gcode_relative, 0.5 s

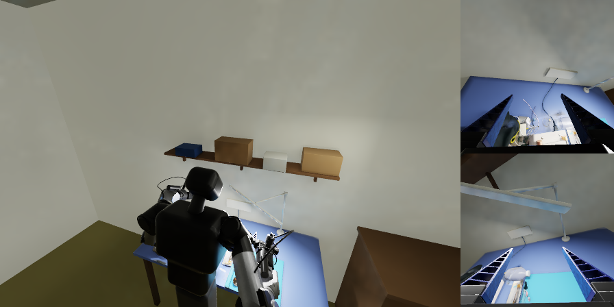R 285 -303 292, 98 17 -7, 13 -93 -33, 103. L 448 265 352, 86 -20 -46, -6 -95 30, 103. Camera -552 -384 1150, 88 32 -35, 34 -94 0

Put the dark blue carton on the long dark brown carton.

T1 G91 G1 X8.7 Y1.0 Z27.7 A4.8 B-4.6 C-1.2 S103.4
T2 G91 G1 X2.4 Y10.4 Z20.4 A-3.9 B-1.0 C1.4 S103.4
